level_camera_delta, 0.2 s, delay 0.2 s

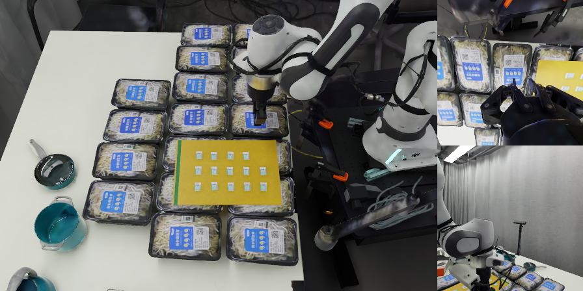R 116 915 696, 1 100 1, 4 0 -100, 41. Camera 1036, 0 84 55, 100 0 0

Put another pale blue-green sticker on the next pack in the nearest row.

R513510368500498502501
